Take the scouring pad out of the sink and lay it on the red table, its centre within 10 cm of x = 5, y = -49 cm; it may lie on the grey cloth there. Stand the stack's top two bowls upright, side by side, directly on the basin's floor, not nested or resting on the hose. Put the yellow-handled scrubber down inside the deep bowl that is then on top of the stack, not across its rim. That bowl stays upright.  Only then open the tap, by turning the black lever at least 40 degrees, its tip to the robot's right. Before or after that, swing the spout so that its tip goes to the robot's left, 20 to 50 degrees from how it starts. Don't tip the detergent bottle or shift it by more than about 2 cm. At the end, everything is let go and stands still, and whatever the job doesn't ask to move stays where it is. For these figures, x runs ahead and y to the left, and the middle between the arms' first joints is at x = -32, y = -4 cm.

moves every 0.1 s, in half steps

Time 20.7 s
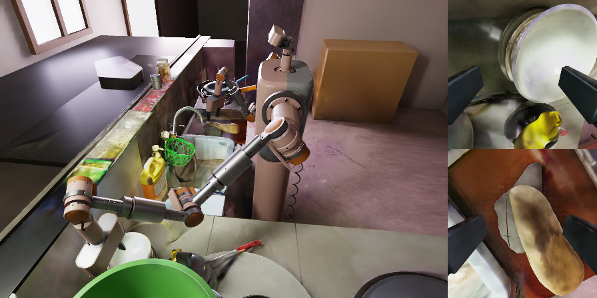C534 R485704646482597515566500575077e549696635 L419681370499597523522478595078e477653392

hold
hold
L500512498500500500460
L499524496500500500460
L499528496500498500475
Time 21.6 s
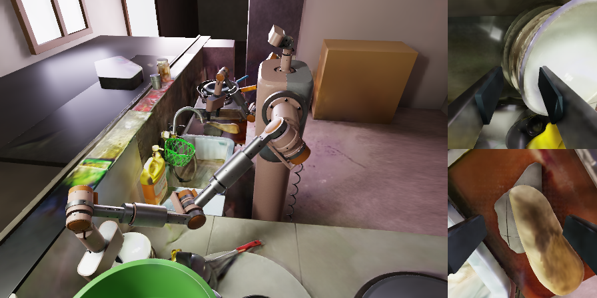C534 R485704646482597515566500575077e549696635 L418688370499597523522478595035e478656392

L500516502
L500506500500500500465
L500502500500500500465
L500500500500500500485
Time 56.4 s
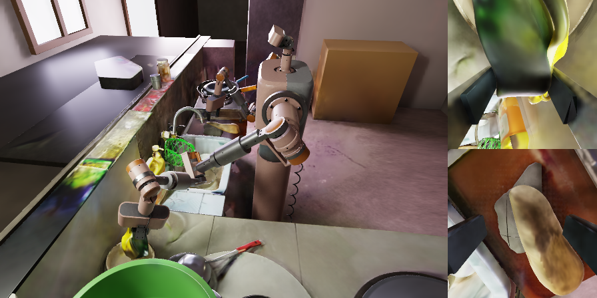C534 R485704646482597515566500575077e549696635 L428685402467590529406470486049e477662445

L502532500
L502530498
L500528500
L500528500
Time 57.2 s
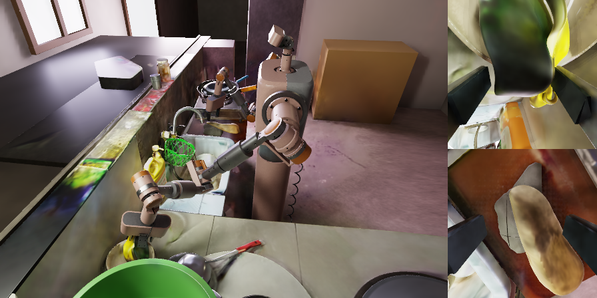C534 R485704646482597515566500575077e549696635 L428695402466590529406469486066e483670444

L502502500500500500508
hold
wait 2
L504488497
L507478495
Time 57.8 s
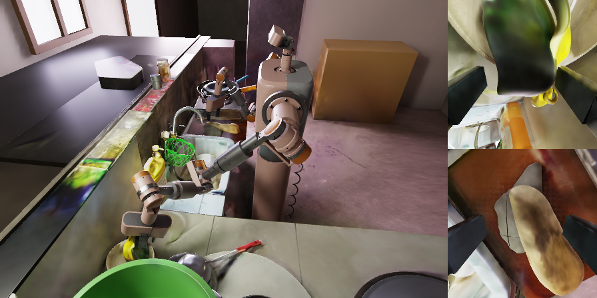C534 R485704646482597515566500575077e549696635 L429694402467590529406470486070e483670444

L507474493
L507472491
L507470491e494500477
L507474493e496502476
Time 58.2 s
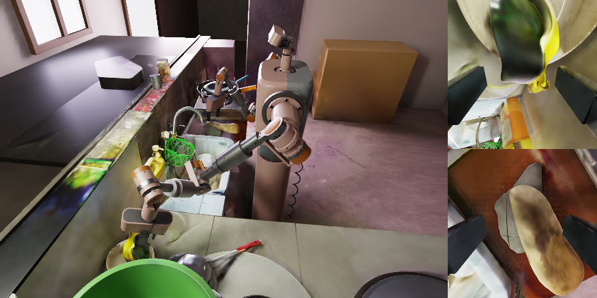C534 R485704646482597515566500575077e549696635 L430688400467590529406470485070e480668441

L505472493498502500508
L507474493500500500508
L505470493
L505470495
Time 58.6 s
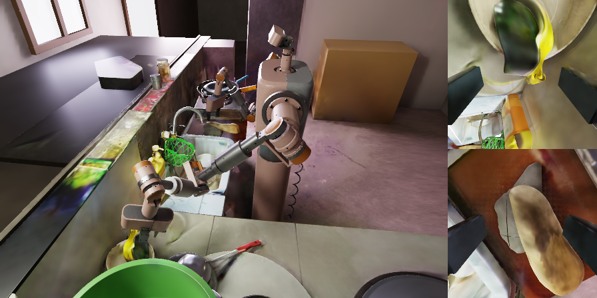C534 R485704646482597515566500575077e549696635 L432683399467590529406470486078e479667438

L505470495
L503474495
L501486496
L500496498
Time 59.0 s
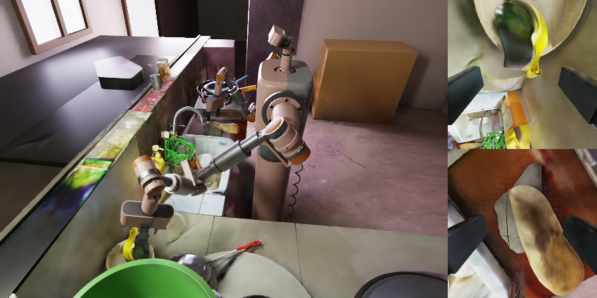C534 R485704646482597515566500575077e549696635 L432679399467590529406470486078e477665437

hold
hold
L496510503500500498500
L492522503497500496500
L490526502
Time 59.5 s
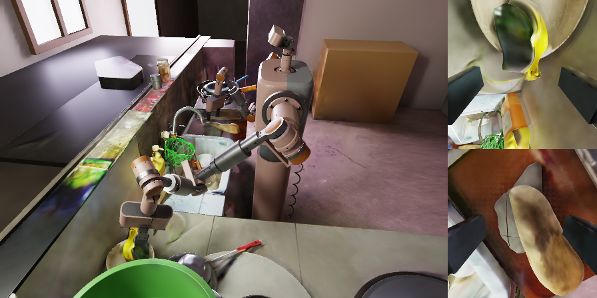C534 R485704646482597515566500575077e549696635 L431681398467590528406470486078e478666437

L490528503499502496500
L490528503499502494500
L493528505
L493524505499500496500
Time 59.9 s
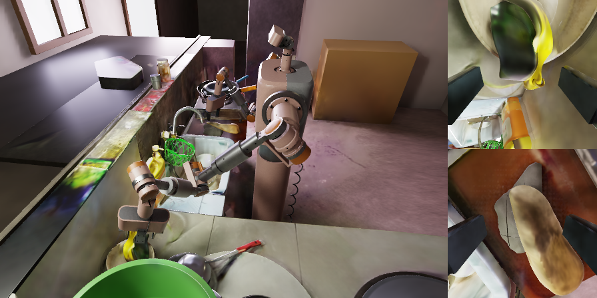C534 R485704646482597515566500575077e549696635 L430686399470591527405473487078e479668438

L494516503e513516490
L496514503500500498495e515518490
L496518503498502500495
L496518503
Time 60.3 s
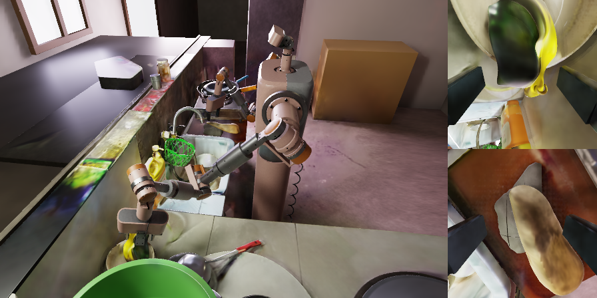C534 R485704646482597515566500575077e549696635 L429690400471592527404474486074e481670437

L497516505
L497514505
L496512503
L496510503e511514490
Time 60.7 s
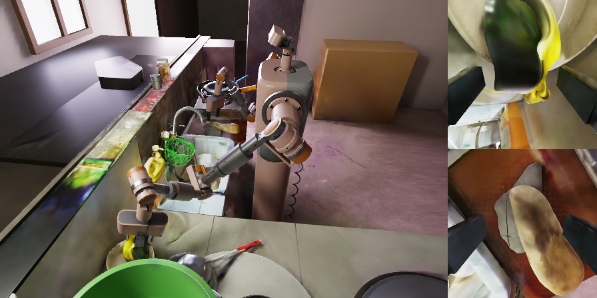C534 R485704646482597515566500575077e549696635 L428692401471592527404474487074e483672438

L499510504e512516488
L500510502
L498510502
L498506500
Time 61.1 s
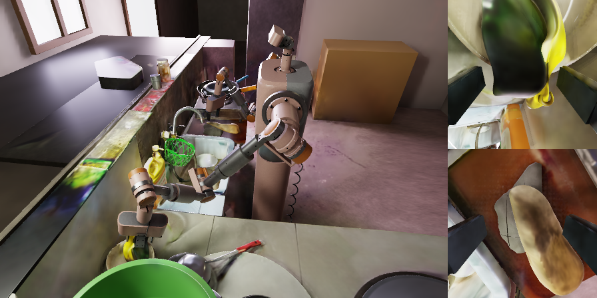C534 R485704646482597515566500575077e549696635 L428694401471592527404474487074e485674437

L500502500500500500495
L500500500500500500495
L500500500500500500490e503504491
L500500500500500500490e503504491
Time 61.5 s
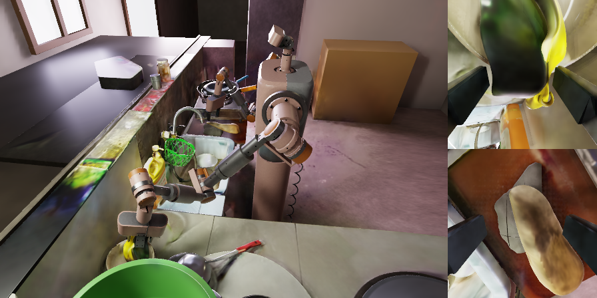C534 R485704646482597515566500575077e549696635 L427694401471592527404474487064e485674436

L500500500500500500490
L500500500500500500490
L500500500500500500490
L500500500500500500490
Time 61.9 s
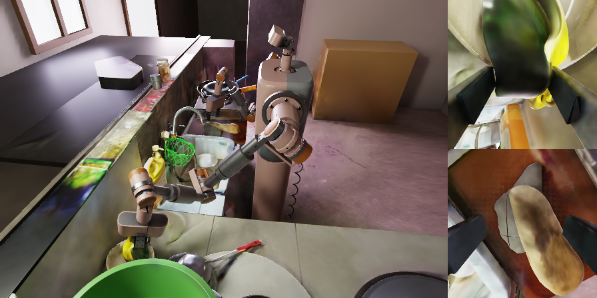C534 R485704646482597515566500575077e549696635 L427694401471592527404474487051e485674436

L500500500500500500490
L500500500500500500490
L500500500500500500490
L500500500500500500490
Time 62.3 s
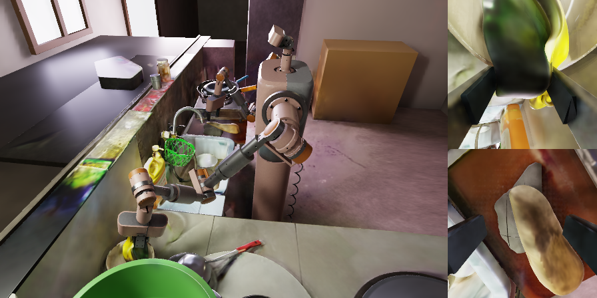C534 R485704646482597515566500575077e549696635 L427694401471592527404474487048e485674436

L500500500500500500495
L500500500500500500495
L500488498500500500495
L501478494500500500505
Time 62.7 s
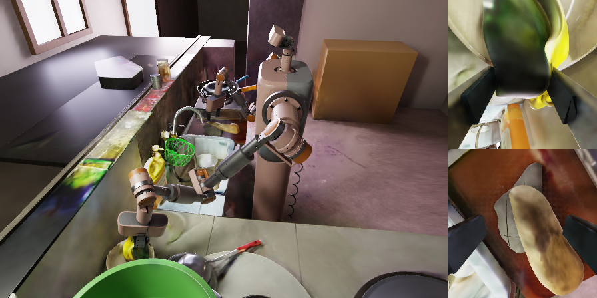C534 R485704646482597515566500575077e549696635 L428694401472592527404474487048e485674436

L501480494
L499490496
hold
hold
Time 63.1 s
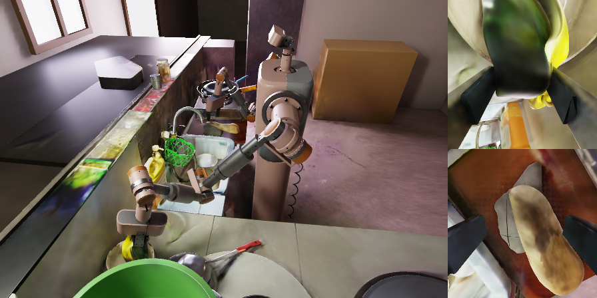C534 R485704646482597515566500575077e549696635 L428692400472592527404474487048e484673434

hold
L496500488498500500500
L494502475494498501500
L494502471494498501500
L494504471494498501500
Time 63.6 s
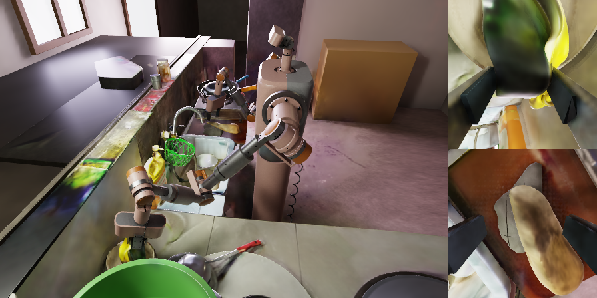C534 R485704646482597515566500575077e549696635 L426691396470592524405473486048e483673432

L494504471492498503500
L497502480
L500510488
L500518490e512512486
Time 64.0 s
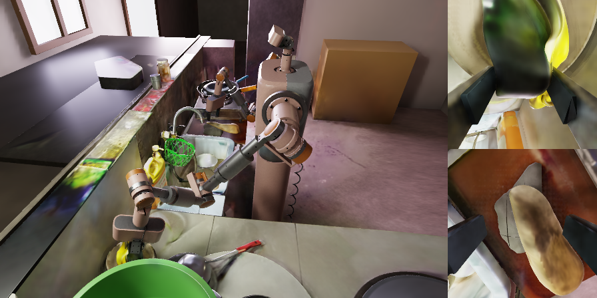C534 R485704646482597515566500575077e549696635 L426693392469593521405471487048e484674430

L501512494500500500522e510510486
L502506498500502498522
L500502500500502498508
hold
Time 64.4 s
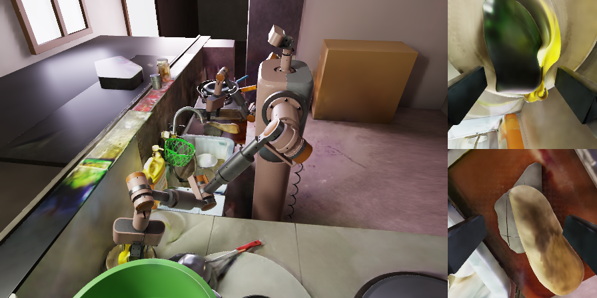C534 R485704646482597515566500575077e549696635 L426694391470593521405472487070e485675428

hold
hold
L504488497
L505476495
L505472495
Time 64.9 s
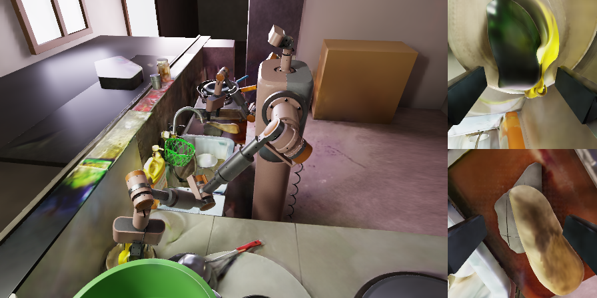C534 R485704646482597515566500575077e549696635 L427692391470593521405473487070e484674428

L507472495
L507470495
L505472493
L505474495500498502508
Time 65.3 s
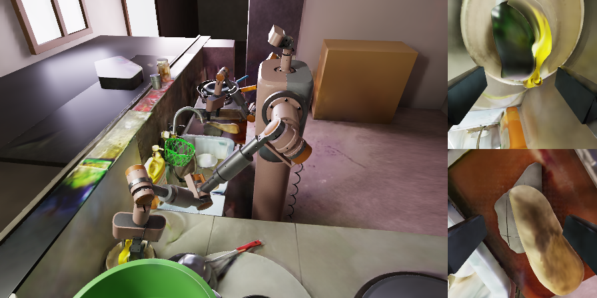C534 R485704646482597515566500575077e549696635 L428686390470593522405472488073e482672426

L505472495500498502508
L505470495
L505470495
L505470495
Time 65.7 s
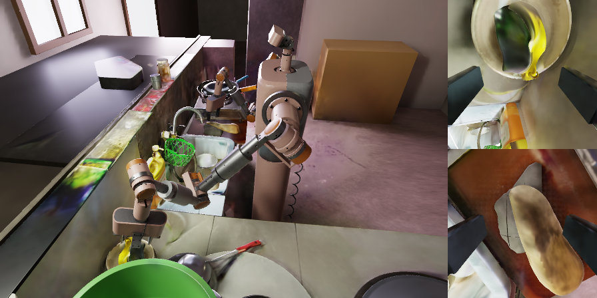C534 R485704646482597515566500575077e549696635 L429680390469593522405472487078e480669425

L503474495
L502486498
L500494498
L500498500
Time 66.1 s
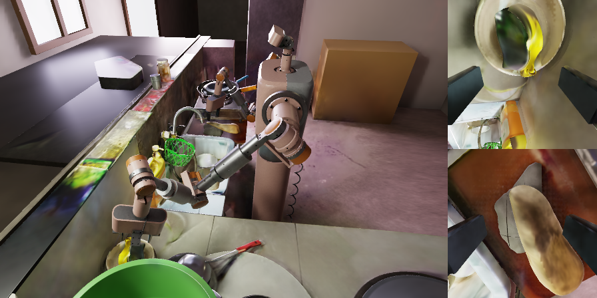C534 R485704646482597515566500575077e549696635 L430678389469593521405471487078e478667424

hold
hold
hold
R494490499500500500460
R487482496500500500460
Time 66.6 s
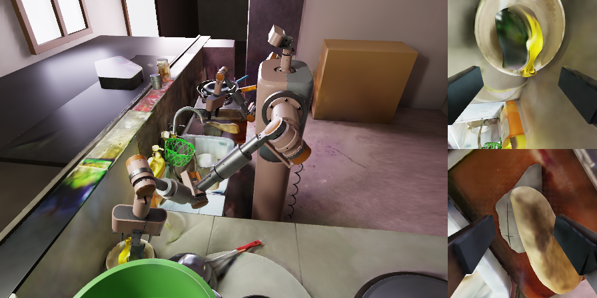C534 R485703646482597515566501575050e547695636 L430678389469593521405471487078e478667424

R485480496500500500460
R491488497500500500460
R498496500500500500472
R500500500500500500494
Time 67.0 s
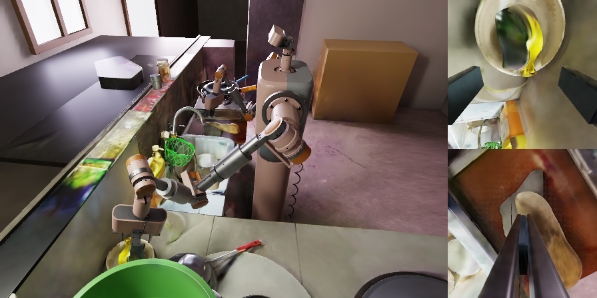C534 R483700645482597515566500575000e544694636 L430678389469593521405471487078e478667424

hold
hold
R489494483499494504500e495500493
R460478435490476514500e480496475
R430452373477454524500e460490451
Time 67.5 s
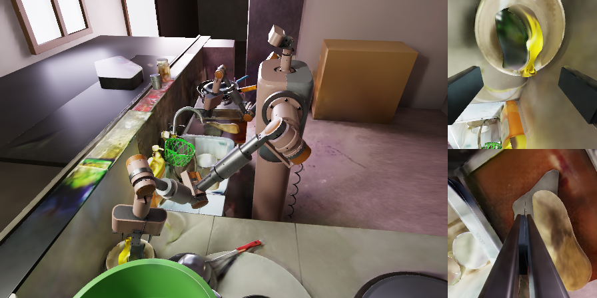C534 R478698636475597508557508582000e542693632 L430678389469593521405471487078e478667424

R414420321471438535500e445484431
R417392290468428543500e441478420
R439370283469426547500e445472417
R466366301470434545500e452470422
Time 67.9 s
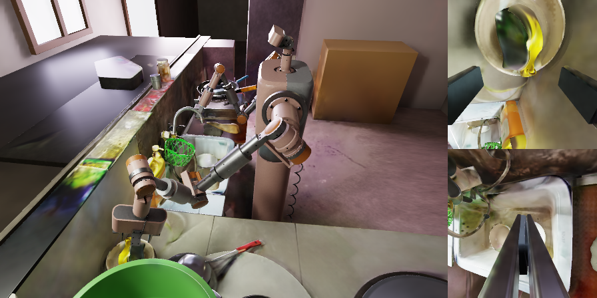C534 R464676596453583469505537593000e531689618 L430678389469593521405471487078e478667424

R490382342475448538500e464474437
R501422403486466524500e478482459
R502468461493486509500e489492483
R499494492
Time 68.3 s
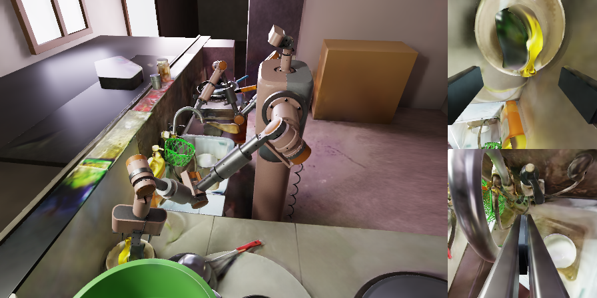C534 R463662578450572452480545587000e527686610 L430678389469593521405471487078e478667424

R500500498
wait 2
R502498490
R503498477
R503498469e496500515
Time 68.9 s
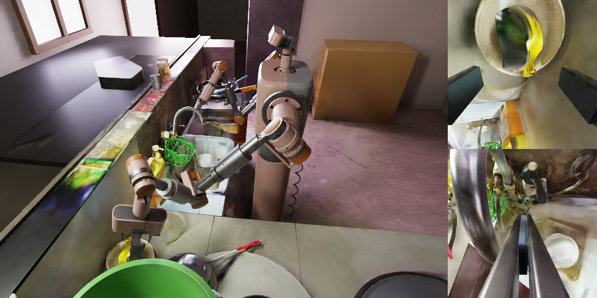C534 R463662575450572451481545587000e527686609 L430678389469593521405471487078e478667424

R505496469502500502500e494500525
R506492475
R504488475
R504484473
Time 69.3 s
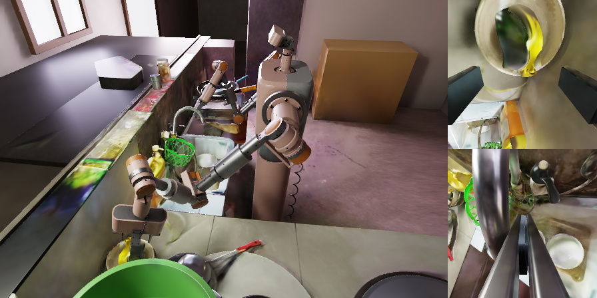C534 R464661571450572453481544588000e525685611 L430678389469593521405472487078e478667424

R506484473e479486519
R506482475e476486528
R506488483
R501488480
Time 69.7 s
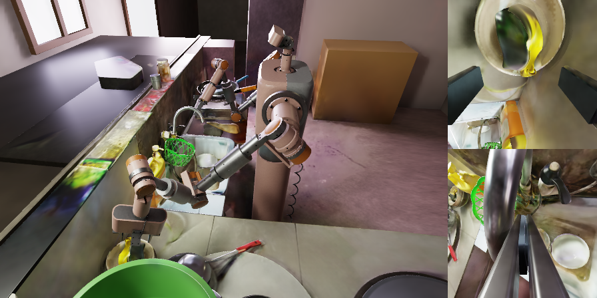C534 R465658566449572453482544588000e521682614 L430678389469593521405472487078e478667424

R498486476
R498482472e474480516
R498482474e471478525
R496484476
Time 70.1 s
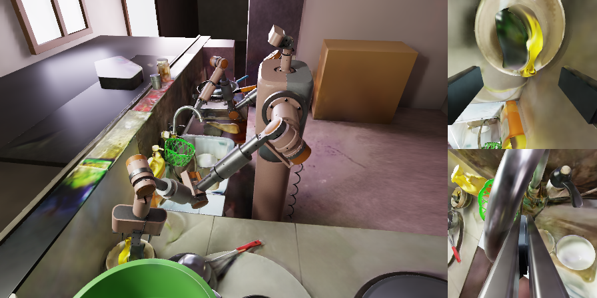C534 R464654562449572453482544588000e517679615 L430678389469593521405472487078e478667424

R497488480
R506486497
R512484512e484484531
R515484518e482484539
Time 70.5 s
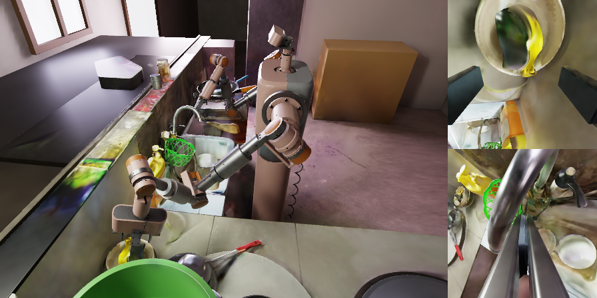C534 R466651561450572452481544587000e514676616 L430678389469593521405472487078e478667424

R512486523
R506492511
R501496504
hold
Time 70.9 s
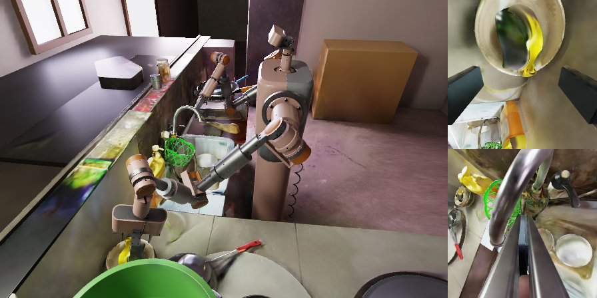C534 R467650563449572452480544588000e513675619 L430678389469593521405472487078e478667424

hold
R498502498500498498500e502502500
R490510498500492498500e508508499
R477522497497484496500e516516500
R465534499495478495500e523522503
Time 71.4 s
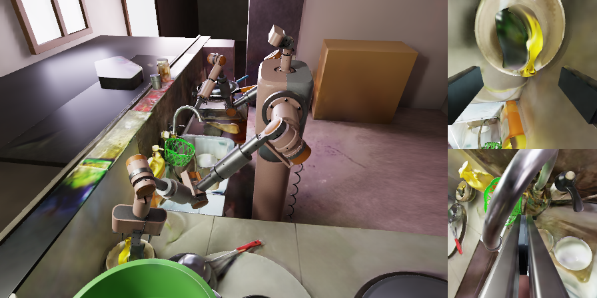C534 R464652562454572448472544585000e515677619 L430678389469593521405472487078e478667424

R458546500493474495500e529526502
R454554503491472497500e533528503
R454562505488474498500e535528503
R457564509486478498500e535528503
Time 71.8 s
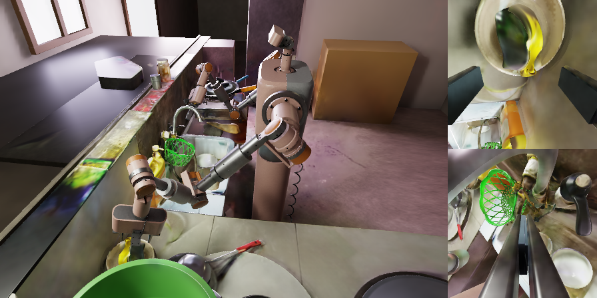C534 R454663563466568435455549575000e521682619 L430678389469593521405472487078e478667424

R461564512486482500500e533526501
R467558511486486500500e529520502
R477548510488490500500e522516501
R487532506494494501500e514510500
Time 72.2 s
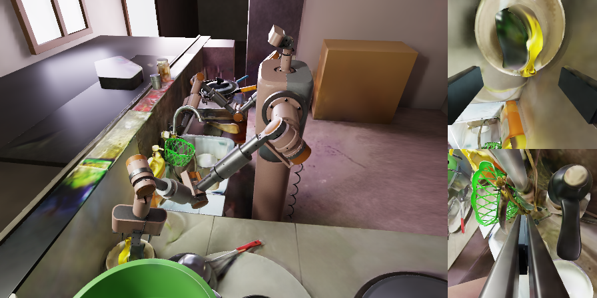C534 R448674565473562427447554566000e526686619 L430678389469593521405472487078e478667424

R494514503e506504501
hold
hold
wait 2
R498512502
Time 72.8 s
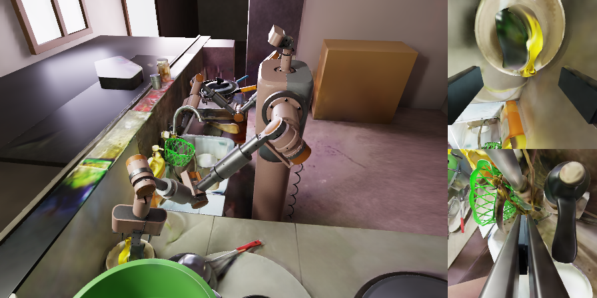C534 R448675565473562426447554565000e527686620 L430678389469593521405472487078e478667424

R496522503
R498520502
R498514510
R495512521
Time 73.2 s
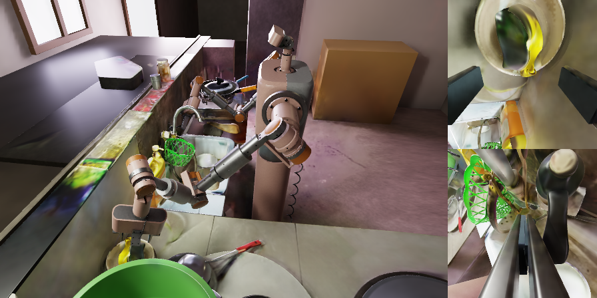C534 R447678566473562426447554565000e528687621 L430678389469593521405472487078e478667424

R494514525e506502527
R497510519e506502525
R493510519
R487512522
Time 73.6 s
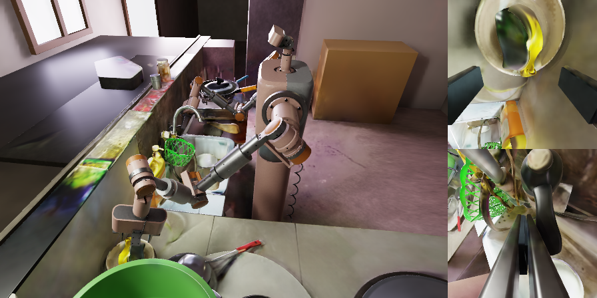C534 R446680570473561426447555564000e529688625 L430678389469593521405472487078e478667424

R484512525
R489508518
R486508514
R480508515
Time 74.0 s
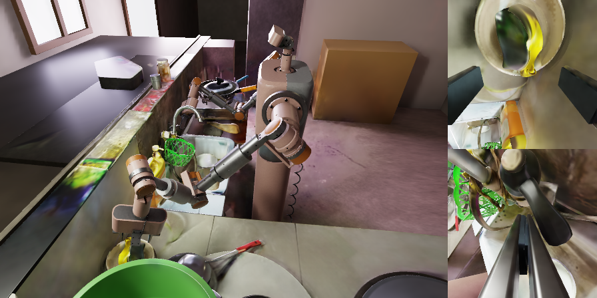C534 R443683574473562426447555564000e528687627 L430678389469593521405472487078e478667424

R476508518
R484504513
R498492512
R508484515
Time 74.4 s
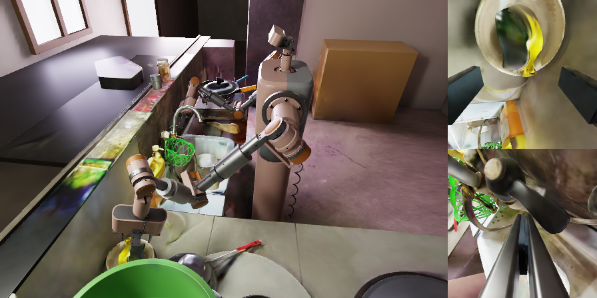C534 R441683577473562426447555565000e527686628 L430678389469593521405472487078e478667424

R511480517
R513478516
R508486511
R506486513498500500514
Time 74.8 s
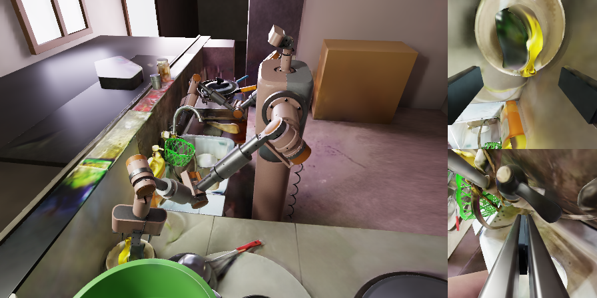C534 R443679579473561426447555565004e526685630 L430678389469593521405472487078e478667424

R507482517498500500510
R507480521
R507480519500500500540
R505478519500500500540
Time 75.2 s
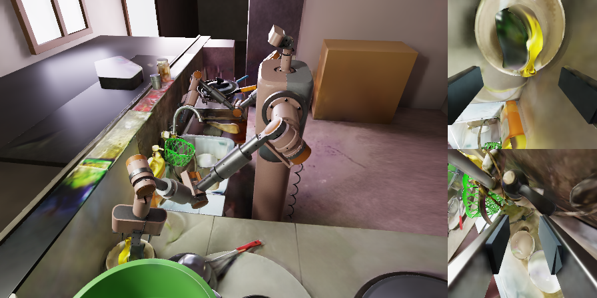C534 R445675583473561425447555564040e526684632 L430678389469593521405472487078e478667424

R505476519500500500540
R504482516500502500528
R503492506500500500514
hold
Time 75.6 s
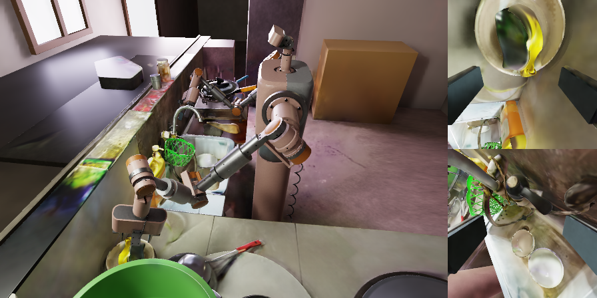C534 R445672585473561426448555565077e524683633 L430678389469593521405472487078e478667424

hold
hold
hold
hold
